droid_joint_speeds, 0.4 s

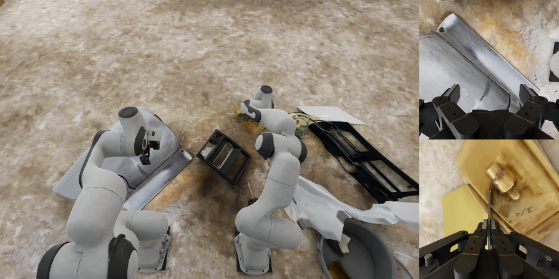R joints -17 56 17 -73 -12 139 48, 794 -313 62, 21 7 -98, -98 5 -20, 3. L joints 0 -41 1 -154 -1 113 45, 329 263 313, 1 -2 -100, -100 -2 -1, 85. Camera -167 -16 1246, 54 -1 -84, 2 -100 2

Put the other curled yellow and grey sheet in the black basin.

[-0.07, -0.05, 0.02, -0.10, 0.02, 0.03, -0.05, 1.00, 0.00, 0.00, 0.00, 0.00, 0.00, 0.00, 0.00, 0.00]
